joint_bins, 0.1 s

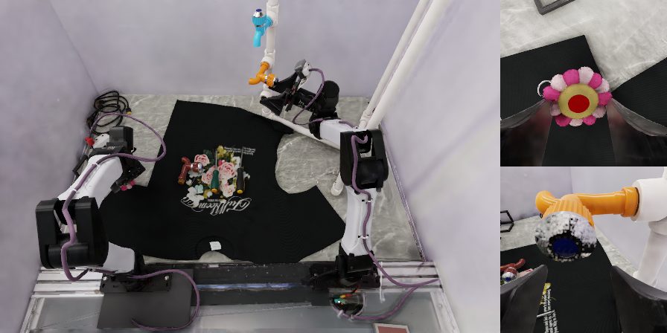R joints 8 125 85 53 -58 14, 534 -88 234, 41 91 12, 91 -40 -6, 73. L joints 4 81 52 -37 -24 -40, 288 371 94, 34 43 -84, 75 -66 -3, 60. Camera -190 9 945, 53 -4 -85, -2 -100 3

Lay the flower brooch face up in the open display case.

128 128 128 128 128 128 216 136 135 134 128 128 127 58
